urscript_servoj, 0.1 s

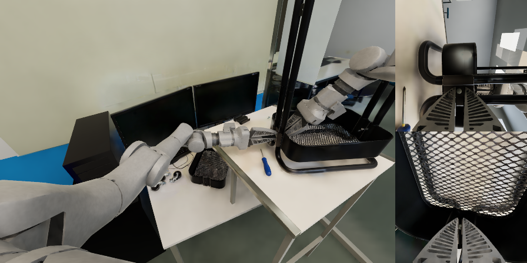R joints 63 -32 -154 -55 -110 -27 -59, 653 -178 107, 10 51 -85, -95 -20 -23, 7. L joints 2 9 25 -32 -79 65 -35, 646 -134 106, 25 -97 -5, -1 -5 100, 17. Base. Head 13 36. Camera 47 35 547, 79 22 -58, 20 -98 -9
servoj([1.0970, -0.5511, -2.6918, -0.9684, -1.9250, -0.4722, -1.0340]) # right
rq_move(241) # right
servoj([0.0383, 0.1511, 0.4343, -0.5547, -1.3870, 1.1420, -0.6045]) # left
rq_move(219) # left
set_base([0.000, 0.000, 0.0000])
set_head([0.2220, 0.6325])

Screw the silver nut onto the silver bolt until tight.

servoj([1.0928, -0.5490, -2.6866, -0.9654, -1.9221, -0.4795, -1.0452]) # right
rq_move(251) # right
servoj([0.1478, 0.3342, 0.6920, -0.8348, -1.9002, 0.9950, -0.3689]) # left
rq_move(216) # left
set_base([0.000, 0.000, 0.0001])
set_head([0.2239, 0.6336])
